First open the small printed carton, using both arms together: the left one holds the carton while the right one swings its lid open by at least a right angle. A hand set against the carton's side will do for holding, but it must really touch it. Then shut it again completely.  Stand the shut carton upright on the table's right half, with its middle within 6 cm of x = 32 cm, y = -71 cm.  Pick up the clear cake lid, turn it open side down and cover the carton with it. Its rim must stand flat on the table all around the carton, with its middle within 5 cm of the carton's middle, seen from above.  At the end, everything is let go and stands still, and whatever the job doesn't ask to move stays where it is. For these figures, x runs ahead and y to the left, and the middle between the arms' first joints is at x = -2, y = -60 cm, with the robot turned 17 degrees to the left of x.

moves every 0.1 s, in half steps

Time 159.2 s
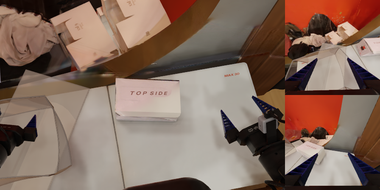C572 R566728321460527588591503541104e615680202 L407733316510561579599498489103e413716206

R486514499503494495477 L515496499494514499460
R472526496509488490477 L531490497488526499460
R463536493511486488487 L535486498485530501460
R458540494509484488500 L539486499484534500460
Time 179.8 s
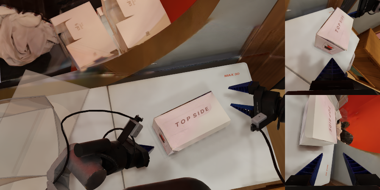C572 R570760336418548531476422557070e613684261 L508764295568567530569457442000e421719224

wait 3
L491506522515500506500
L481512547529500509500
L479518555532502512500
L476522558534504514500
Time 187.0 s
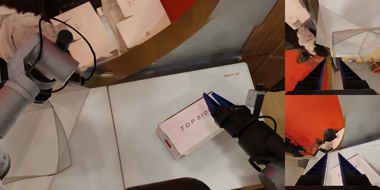C572 R545722327451532581577560523037e613693214 L417739335465594503507506400044e419662274

L498498501
hold
hold
L492520498
L486542497
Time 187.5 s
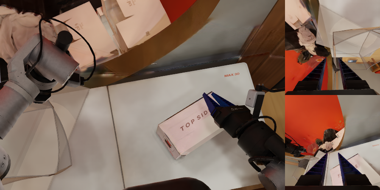C572 R545722327451532581577560523037e613693214 L416741335465594504507507400044e419663274

L481556492
L483552494
L491532496
L492526498
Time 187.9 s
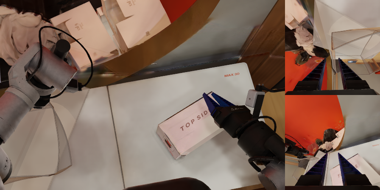C572 R545722327451533581577560522037e613693214 L413750334465594503507506400044e419667273

L491526502
L488528497
L494516499
L496514499
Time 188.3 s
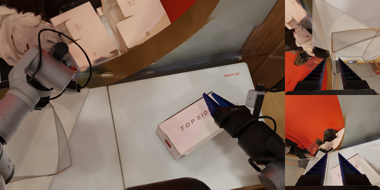C572 R545722327451533581577560522037e613693214 L411754334465594503507506400044e420669273

L496516501
L494516499e505498503
L496514499e505494503
L493508503
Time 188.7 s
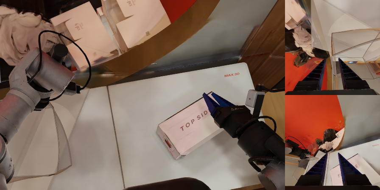C572 R545722327451533581577560522037e613693214 L410756334465594503507506400044e420669274

L496510501
L498512500
L499510498
L500504498
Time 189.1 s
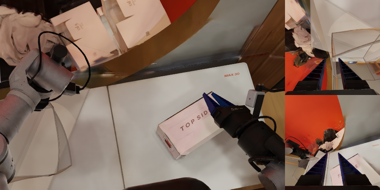C572 R545722327451532581577560522037e613693214 L410758334465594503507506400044e421670274

hold
hold
hold
L500502500500500500460
L500502500500500500460
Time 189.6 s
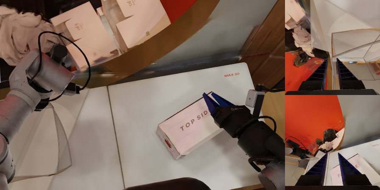C572 R545722327451532581577560522037e613693214 L410758334465594503507506400021e421670274

L500502500500500500470
L500502500500500500489
hold
hold
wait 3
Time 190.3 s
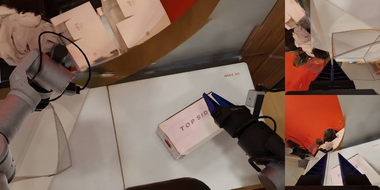C572 R545722327451532581577560522037e613693214 L410758334465594503507506400003e420670273

L494480501503496497498
L489458502506492491498
L492430508510486484498
L501418513513484480498
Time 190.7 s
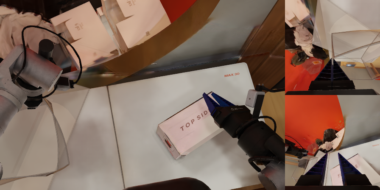C572 R545722327451532581577560522037e613693214 L408749335472596505516510402002e414665271

L512408517518482477499
L525406516519480474499
L537408517519482474499
L541412516520482474499
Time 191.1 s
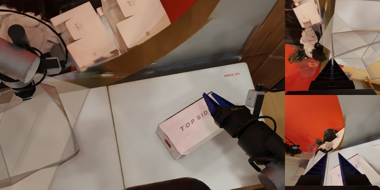C572 R545722327451532581577560522037e613693214 L413732337488598514533518407002e406656266

L548420515520482474499
L550426516520482474499
L552432514521482472499
L553434512521482472499
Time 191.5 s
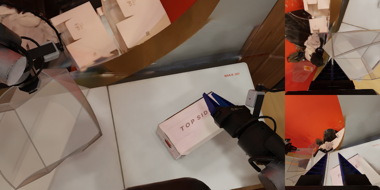C572 R545722327451532581577560522037e613693214 L423717340504596528550522416002e400651261

L550442507521484472499
L548448507520484474499e470502468
L544452504520484474499e471506466
L544454504521486472499
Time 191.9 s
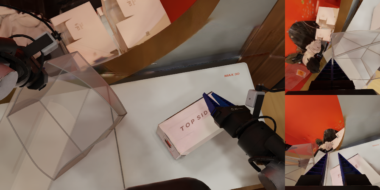C572 R545722327451532581577560522037e613693214 L432707342518588544565523427002e394651254

L539460501521484472499
L537464498521484472499
L533470498520486474499
L531472497520486474499
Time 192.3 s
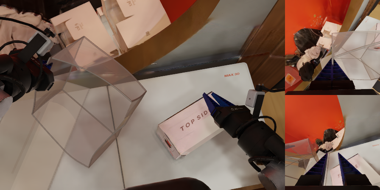C572 R545722327451532581577560522037e613693214 L439701342528576559578518440002e389651245

L530476495520486474499
L528478494521486472499
L526484494519486472499
L524488493519486474499
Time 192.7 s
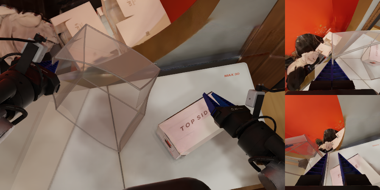C572 R545722327451532581577560522037e613693214 L444697342534559573587509452002e384652237

L525492491520486474499
L525494491521486472499
L525498489519486472499
L525500491519486472499
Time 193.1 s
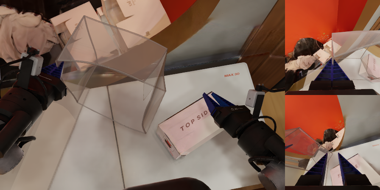C572 R545722327451532581577560522037e613693214 L448696341535540585593497463002e383660231

L527504492519488472499
L524506495517486469499
L521508497517484469499e530636470
L521508497519484470499e547646466
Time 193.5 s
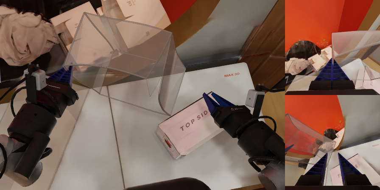C572 R545722327451532581577560522037e613693214 L453698341532520592594482471002e387683226

L521510499519484470499
L523514499517484469499
L522514503515486471499
L519514505512488474499
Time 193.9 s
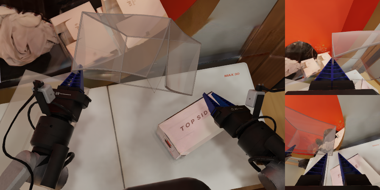C572 R545722327451532581577560522037e613693214 L458700341525502597591466477002e403708219

L514510503511490480499e583570470
L512508503510492484499
L505506505507492487499
L505506505504494491499
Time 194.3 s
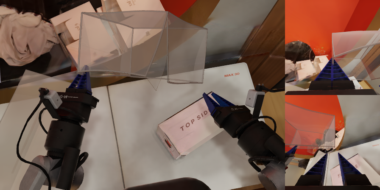C572 R545722327451532581577560522037e613693214 L461702341519494598588458480002e417718214

L505502503504494493499
L505502503504496491499
L505502503506496491499
L501504502506496493499
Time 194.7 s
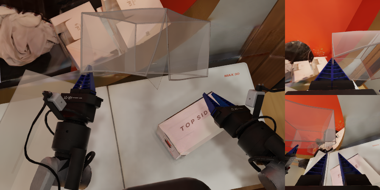C572 R545722327451532581577560522037e613693214 L463703342516490598586453481002e425722212

hold
L496498501
L498496501
L498496501
L498496501
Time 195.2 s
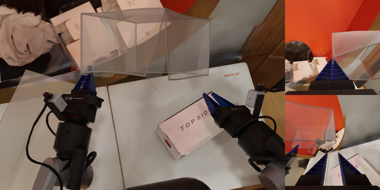C572 R545722327451532581577560522037e613693214 L463704342516489598586452481002e427723212

L500496502
hold
hold
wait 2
R491510521499498504500
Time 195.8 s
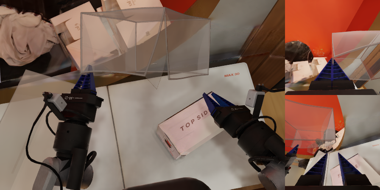C572 R544723328450532581576561522037e613694215 L463703342516489598586452481002e427723212

R482522541498498508500
R479528553496498507500
R477528554496498509500
R479520553498498508500
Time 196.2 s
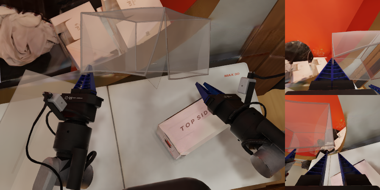C572 R540727338447531579572566522037e612698226 L463703342516489598586452481002e427723212

R485514548
R491506529
R491504522
R490506524
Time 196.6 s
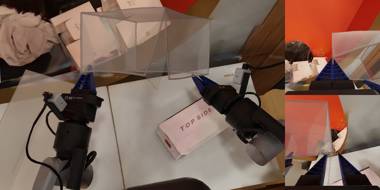C572 R538729345447530579571567522037e610700233 L463703342516489598586452481002e427723212

R492502525
R497502514
R497502512
R495504513
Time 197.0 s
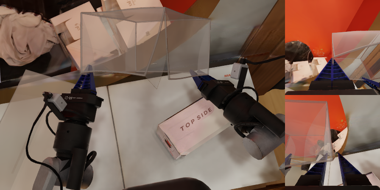C572 R537729348447530579571566523037e609701236 L463703342516489598586452481002e427723212

R495502513
R495502511
R497502512
R497502512
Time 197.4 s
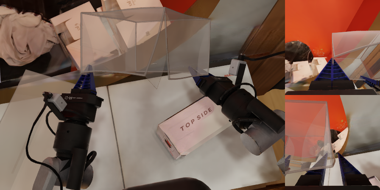C572 R536729351447530579571566523037e608702239 L463703342516489598586452481002e427723212

R496504509
R497504503
hold
hold
hold
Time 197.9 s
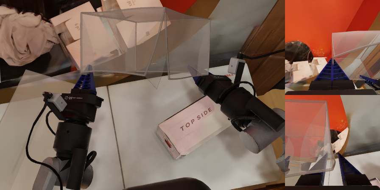C572 R536729352447530579571567523037e608702240 L463703342516489598586452481002e427723212

R500502500500500500463
R500502500500500500463
R500500500500500500477
R498498500500500500495
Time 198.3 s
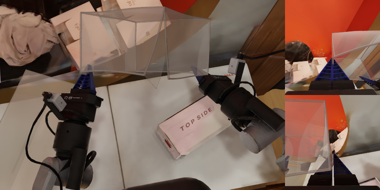C572 R536729352447531579572566522006e608702240 L463703342515488598586453481002e427723212

R498498500500500500495
R498496500500500502495
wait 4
L497504470498500500540
L491508440498500500540
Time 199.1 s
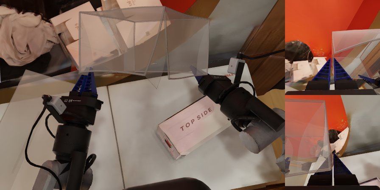C572 R535728351446530579571567522005e608702240 L463704338516489598586452481021e427722208

R504504501 L490508446500498502530
R506506501 L488504448501498502510
R504504501 L486504437
L481506432
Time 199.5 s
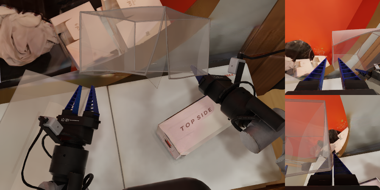C572 R535729352447530579571567522005e608702239 L461705326515489598586452481041e428720195

R522500493506500491495 L462498442
R542496485513500487495 L446488450
R545496484513500487495 L447486461
R546494480514500485495 L445480471
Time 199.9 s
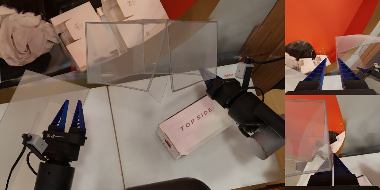C572 R543728349449528581576558528005e612698235 L452703317515489598586452481041e423714183

R553488477517500481495 L435476479
R550492481514500483495 L440476484
R548492480514500483495 L440476484
R550488479517500481495 L434474483
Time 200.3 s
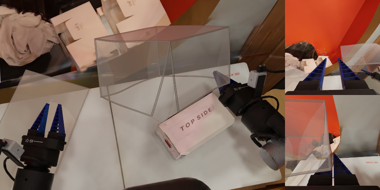C572 R553726345452525584583544534005e616692228 L440699313515489598586452481041e415707179

R545490482516502483495 L440476484
R546488480517502481495 L441476482
R553484477519500480495 L437474481
R539488482514500485495 L452482487
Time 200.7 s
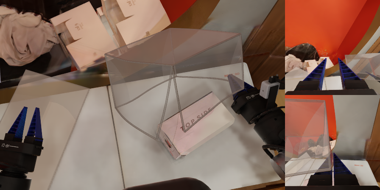C572 R562723341456520587588528538005e619686220 L429694310515489598586452481041e409700174

R539490482514502483495 L477494495
R546484480521502480495 L494498499
R534492485513502487495
R530494486511502486495
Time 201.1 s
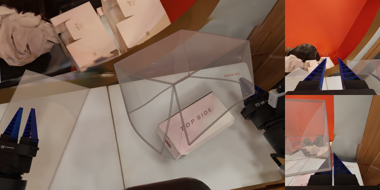C572 R570720338458515590591513540005e619683215 L427694309515489598586452481041e409699174

R530488484514500483495
R531490483513500487495
R521496490508502492495
R516498491506502491495
